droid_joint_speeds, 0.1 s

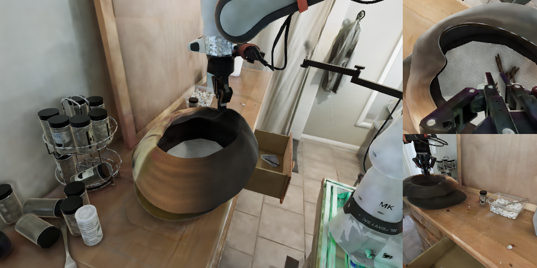R joints -33 -11 34 -125 -1 111 -40, 472 -9 491, -10 -13 -99, -66 75 -3, 12. Camera 240 594 789, 37 -76 -53, -88 -48 6

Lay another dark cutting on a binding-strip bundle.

[0.18, 0.17, 0.30, -0.12, -0.03, 0.30, 0.01, 0.86]
